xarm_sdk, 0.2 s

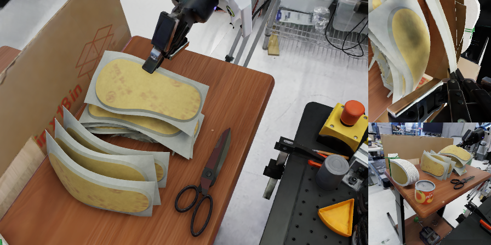R 615 -86 142, 24 85 -48, -5 50 86, 5. Camera 363 353 670, 23 -54 -81, -92 -40 0
arm.set_servo_cartesian([615.0, -85.7, 142.5, 118.9, 9.2, 169.1])
arm.set_gripper_position(49)

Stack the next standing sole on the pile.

arm.set_servo_cartesian([622.1, -87.5, 118.7, 116.7, 7.4, 169.8])
arm.set_gripper_position(2)
